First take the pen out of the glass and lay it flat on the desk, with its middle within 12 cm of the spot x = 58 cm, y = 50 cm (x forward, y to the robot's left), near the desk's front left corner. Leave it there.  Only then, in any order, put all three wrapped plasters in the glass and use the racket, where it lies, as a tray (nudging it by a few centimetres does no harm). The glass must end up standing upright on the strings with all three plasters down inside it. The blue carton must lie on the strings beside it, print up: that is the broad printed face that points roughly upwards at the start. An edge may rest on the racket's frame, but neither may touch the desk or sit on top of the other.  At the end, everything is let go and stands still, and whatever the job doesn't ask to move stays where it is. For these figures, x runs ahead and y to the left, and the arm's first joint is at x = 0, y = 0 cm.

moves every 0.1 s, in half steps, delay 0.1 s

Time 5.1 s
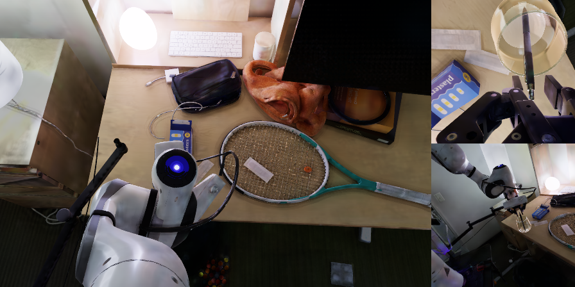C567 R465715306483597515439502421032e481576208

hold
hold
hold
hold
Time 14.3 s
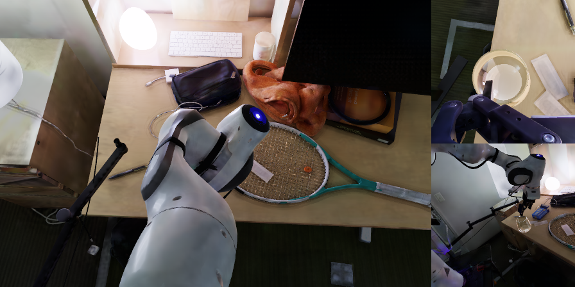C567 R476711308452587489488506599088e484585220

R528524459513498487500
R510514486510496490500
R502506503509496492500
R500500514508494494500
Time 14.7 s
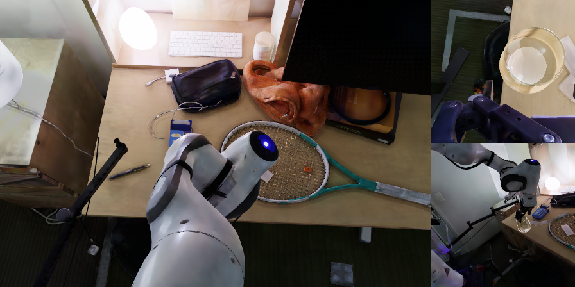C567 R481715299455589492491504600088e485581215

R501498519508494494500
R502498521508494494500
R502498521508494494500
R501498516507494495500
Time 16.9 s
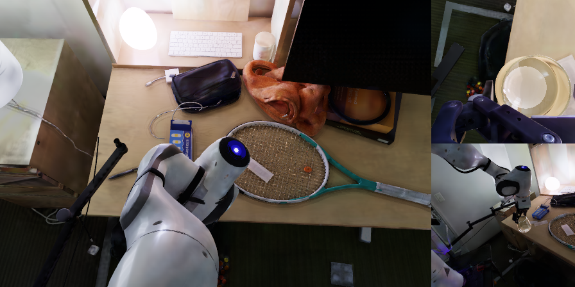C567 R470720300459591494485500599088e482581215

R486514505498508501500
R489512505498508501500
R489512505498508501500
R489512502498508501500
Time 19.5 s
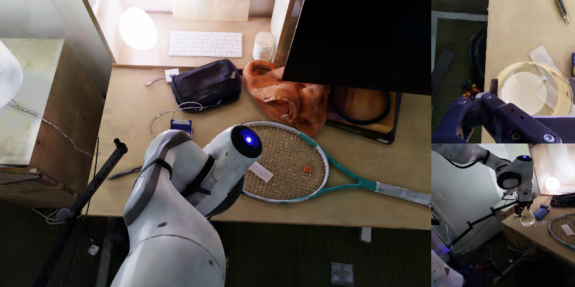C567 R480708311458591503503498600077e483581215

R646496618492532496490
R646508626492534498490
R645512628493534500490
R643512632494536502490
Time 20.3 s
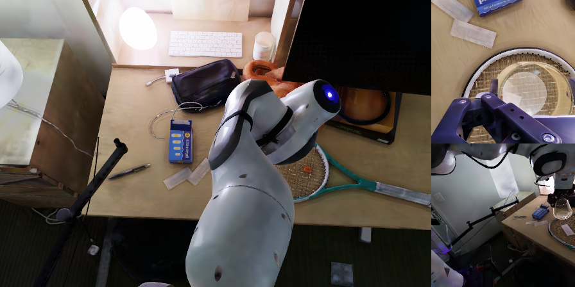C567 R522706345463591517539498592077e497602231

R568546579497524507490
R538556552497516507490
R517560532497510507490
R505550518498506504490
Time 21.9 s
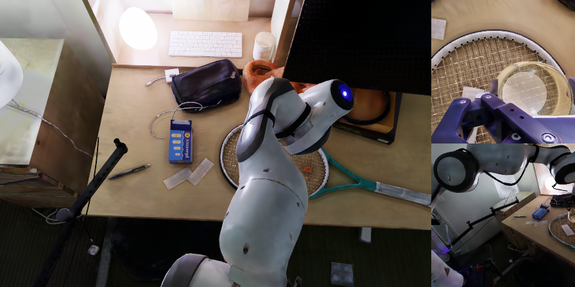C567 R531719355463590521550500587077e504621239

hold
hold
hold
hold
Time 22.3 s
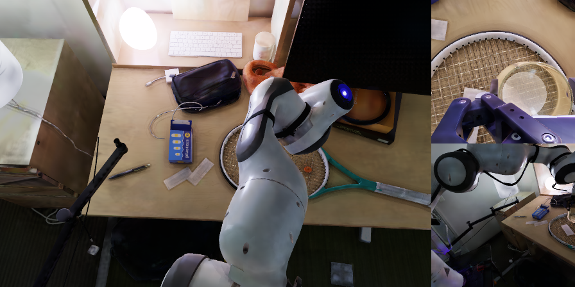C567 R530719355462590521549500587077e504621239

R501500497499500498514
R501500497499500498512
R501500497499500498512
R501500497499500498505
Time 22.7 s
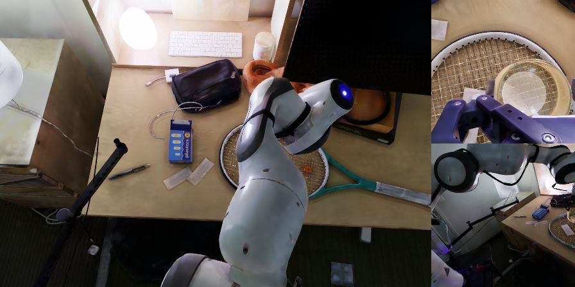C567 R530719355462590521550500587088e504621239

R505482494
R510462490
R515442487
R520428484
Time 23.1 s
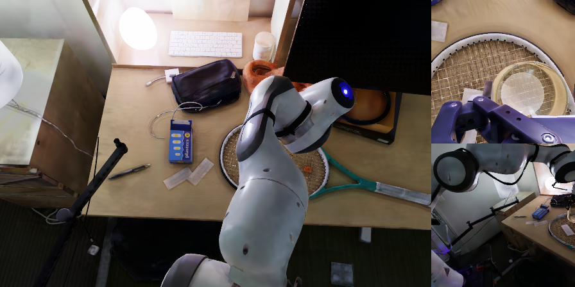C567 R531716355462590521550500587088e505620238

R526436470501502502500
R531452457504504502500
R541484426509510506500
R546510401514514510500
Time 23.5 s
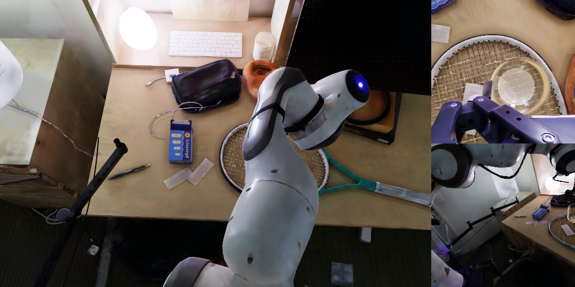C567 R536707353462589524552500585088e506614235

R539534386519518514500
R528548377518520516500
R498570380517516518500
R473586385514512517500
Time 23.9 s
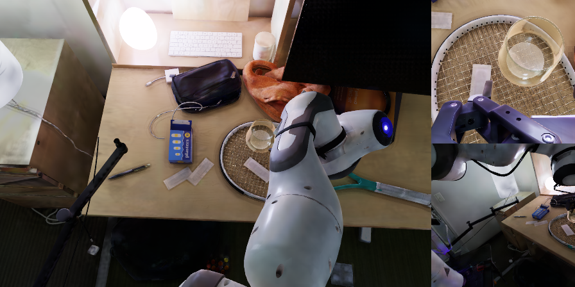C567 R543715339457584534561499579088e509607230

R456598404511506517500
R449604421509502513500
R458586446508502509500
R473572468509502503500
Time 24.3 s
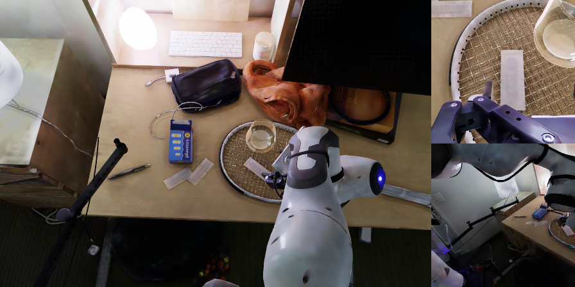C567 R536730328450577538563503577088e513605228

R489546483507500500500
R499524491507500495500
R507510495505500494500
R508504497505500494500
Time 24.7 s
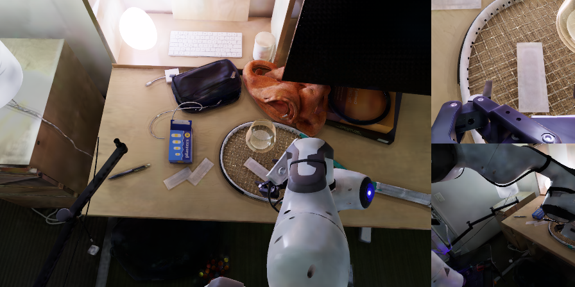C567 R534735326448576539564504577088e514607228

R508504497505500494500
R508504497505500494500
R505504494
R502502492
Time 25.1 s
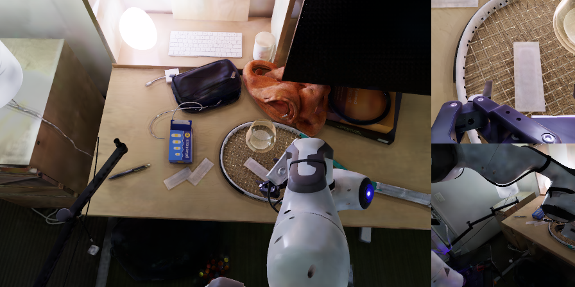C567 R535735326450577540564501577088e514607228

R500500493
R499496496
R499494498
R497494499
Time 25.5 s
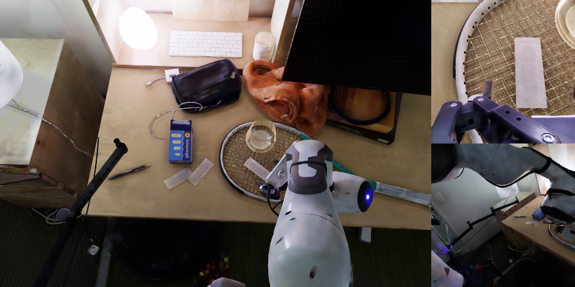C567 R535736326450577541564500577088e514607228

R497494499
hold
hold
hold
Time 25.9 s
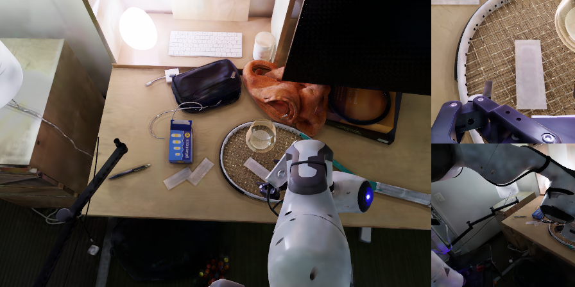C567 R535735326450577541564500577088e514606228

hold
hold
R501502502500500500468
R501502502500500500468
R501504502500500500471
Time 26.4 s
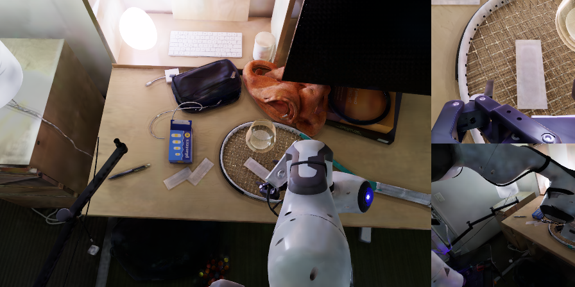C567 R535735325450577541564500577075e514606228

R501504502500500500482
R504512502500502500492
R504518502500504500500
R504526502
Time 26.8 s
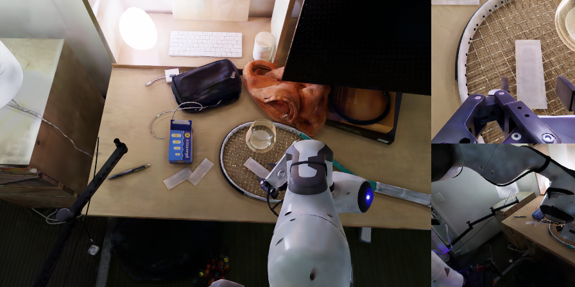C567 R535735325451577541564500577056e514606228

R501530502
R499526503
R501520504
R502514506
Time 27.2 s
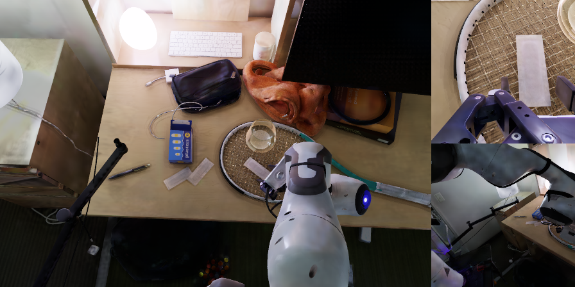C567 R535738325451577541565501576056e514607228

R505510507
R505508507
R505508507
R505508507
R503508508
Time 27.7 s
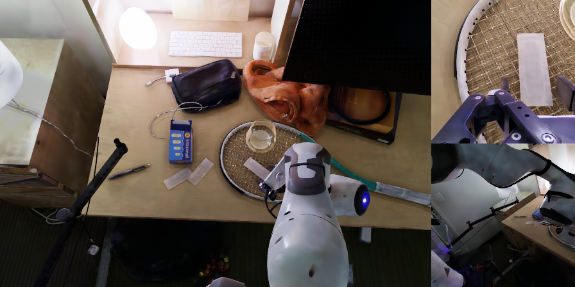C567 R535738325451577541565500576056e514607228

R503506508
R502502506
R502502503
hold
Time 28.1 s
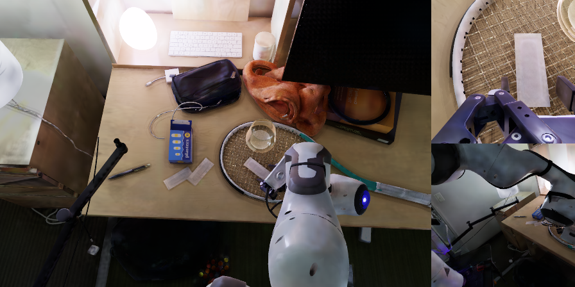C567 R535739326451576542565500576057e515608229

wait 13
R499506498
R499510498
R499510498
R499510498
R499510498
R499510498
R499510498
R499510498
R499510498
R499510498
R499504498498500501460
R499498498498500501460
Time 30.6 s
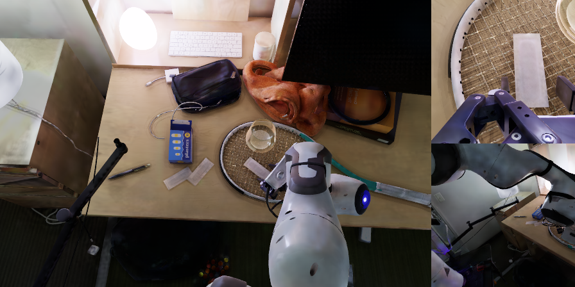C567 R535738326451576542565500576053e515608229

R499500498498500501460
R498500497497500499460
R498500497497500499467
R498500497497500499467
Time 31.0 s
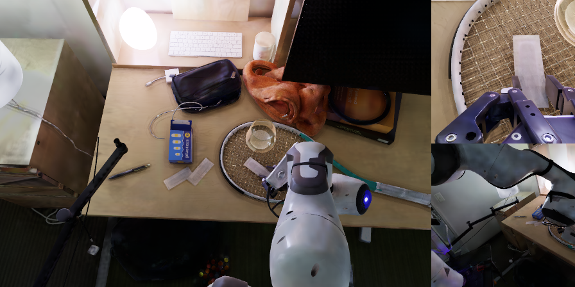C567 R535738326450576542565500576034e515608228

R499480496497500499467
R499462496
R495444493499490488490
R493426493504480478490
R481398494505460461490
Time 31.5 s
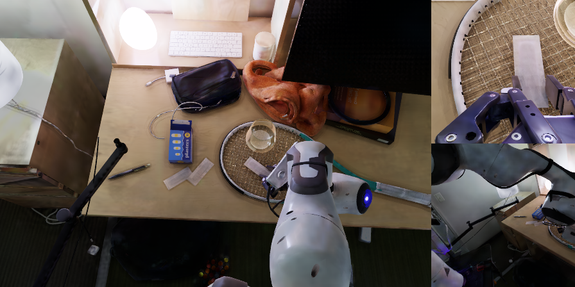C567 R536736327451577541562498578034e513606228

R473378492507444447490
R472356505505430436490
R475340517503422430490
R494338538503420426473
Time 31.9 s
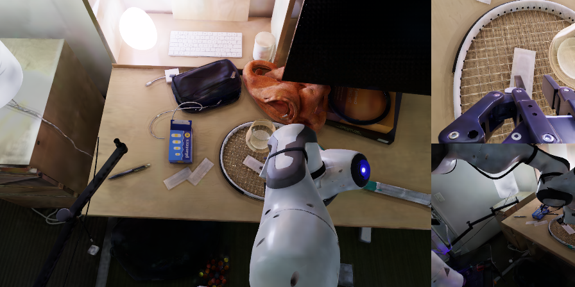C567 R533720330462588530532483593021e506598226

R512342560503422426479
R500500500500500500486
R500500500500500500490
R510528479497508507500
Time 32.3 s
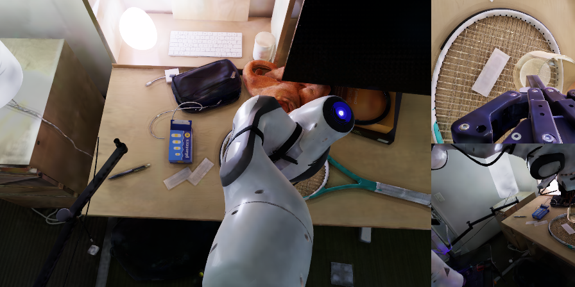C567 R531706337475594524507477597001e499593225

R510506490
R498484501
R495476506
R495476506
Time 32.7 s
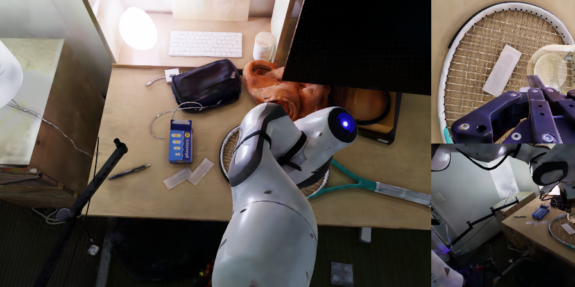C567 R533711334474594523510479597000e500595226

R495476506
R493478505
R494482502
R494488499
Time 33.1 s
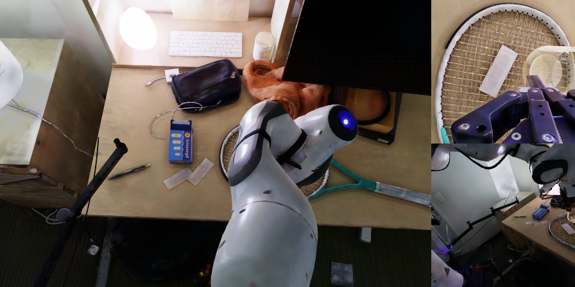C567 R533709335474594524509478597000e500594225

R497496495
R499502491
R499506491
R500504493
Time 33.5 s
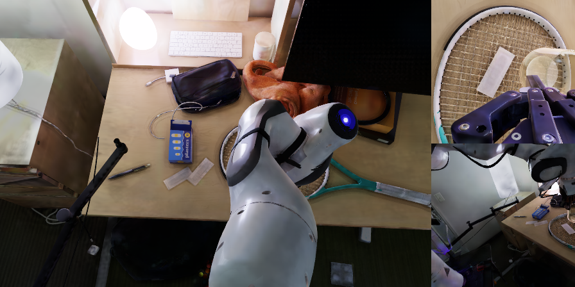C567 R533708335474594524509478597000e500594225

R501502497
hold
hold
hold
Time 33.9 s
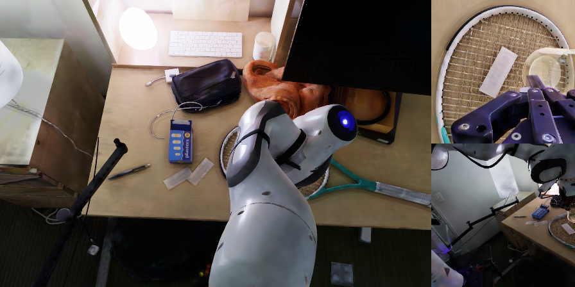C567 R533708335474594524509478597000e500593225

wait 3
R503502486501508509540
R504506471501518516540
R508522458501530526540
R511538449501536533540
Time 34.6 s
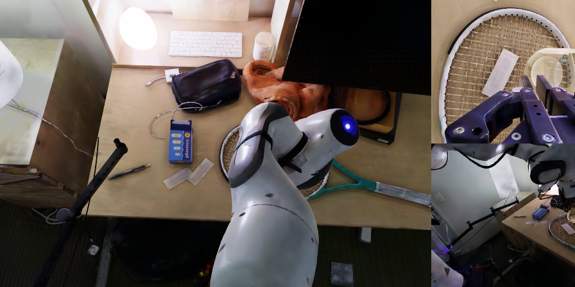C567 R533710332471592526516478596023e501593224

R513564459498544540534
R514586471495548547525
R512602497493546551515
R510612518493546553506
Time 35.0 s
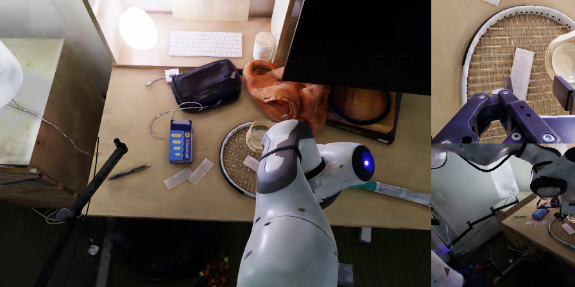C567 R535720325459585533541485590057e507596224

R503598532493536546500
R501580540493528536500
R499546542497518524500
R499520537498510516500
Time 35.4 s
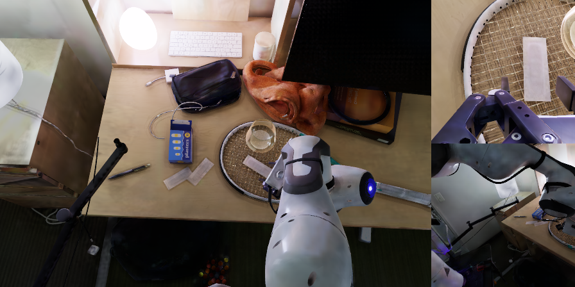C567 R535734325451579537555496583056e513604227

R500502532499506513500
R501496526500506510500
R502496521500506510500
R502500518498504511500
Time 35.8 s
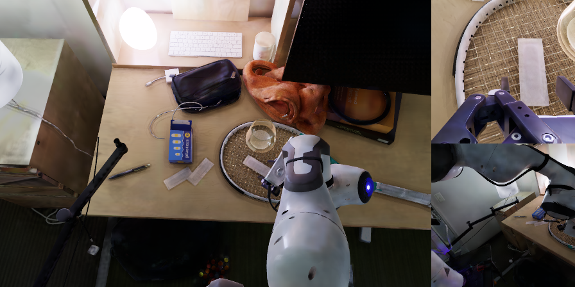C567 R535733327450578537557496582056e514607228

R502504513498504508500
R504506509499502506500
R502506506
R499504503
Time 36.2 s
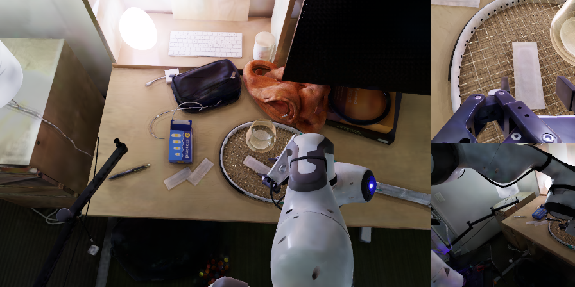C567 R535734329448576538558499581056e515608228

hold
hold
R498496497
R499498496
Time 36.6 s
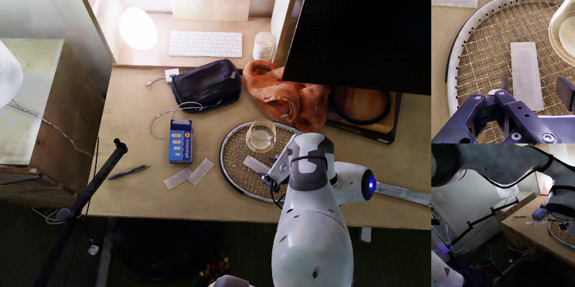C567 R535734330448576538558499582056e515609229

R499498496
R499498496
R499498496
R499498496
R499498496
R499498496
R499498496
R499498496
R499498496
R499498496
R499498496
R499500496
R498500497
R498500497
hold
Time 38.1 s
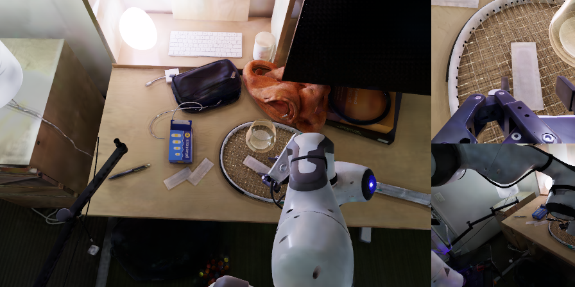C567 R535734329448576538558499582056e515609228

hold
hold
R502508499500498500500
R501516497500494500500
R502522499
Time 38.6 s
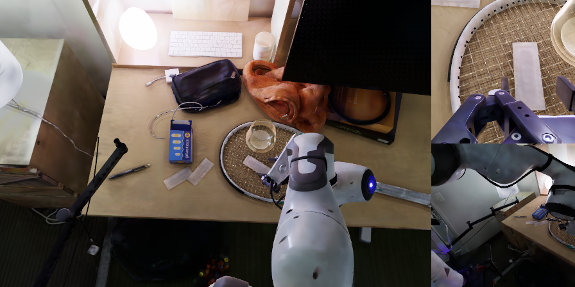C567 R535734329448577537557499582056e515609228

R503528501
R504534502
R503538505
R505532507
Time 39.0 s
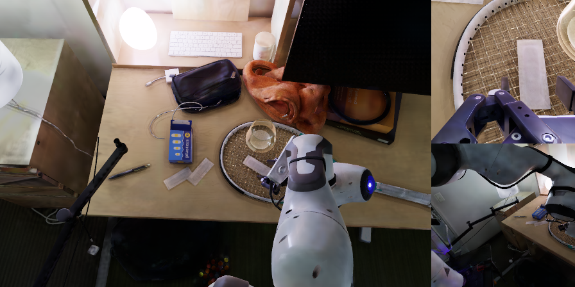C567 R534736327447577536557501582056e515609229

R507524510
R509518513
R510514515506498498500
R510514515506498498500
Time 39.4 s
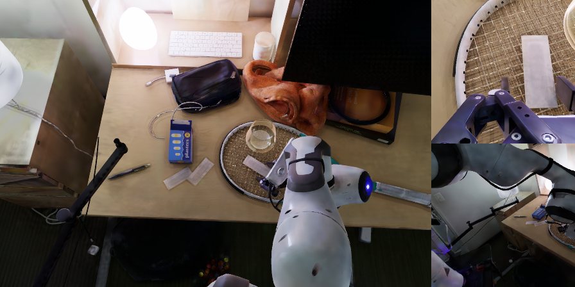C567 R534737327447577535556501583056e516610229

R510514515
R509512513
R507506510
R505504507
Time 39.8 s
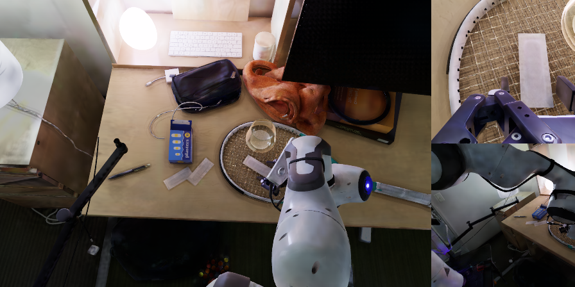C567 R535739328447577536555499583057e516612230

R501504502
R498504501
R498504501
R498504501
R498506501499500503490
R498506501497500502490
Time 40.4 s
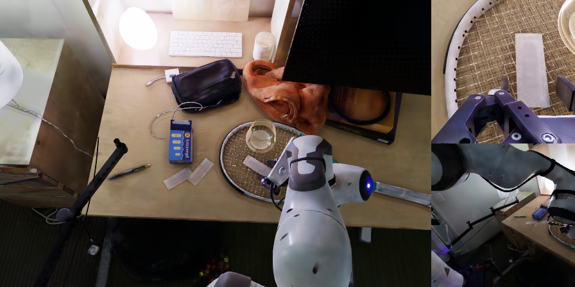C567 R535738329447577536555499583055e516612230

R500508500497500502493
R499508498
R498508497
R498508497
